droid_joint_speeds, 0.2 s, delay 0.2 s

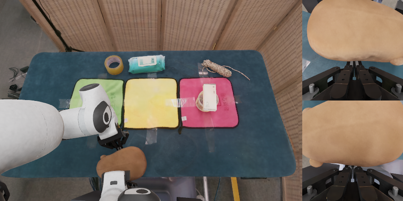R joints -27 -7 93 -165 -31 171 44, 157 89 64, 23 5 -97, 15 -99 -1, 1. L joints -5 11 -6 -148 -24 128 117, 293 126 49, -52 -24 -82, -44 90 2, 1. Camera 221 -30 829, 37 4 -93, 7 -100 -1

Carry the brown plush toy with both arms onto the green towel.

[1.27, -0.24, -0.78, 0.01, 0.73, -0.31, -0.54, 1.00, -0.01, -0.36, 0.03, 0.01, 0.08, -0.38, -0.12, 0.99]
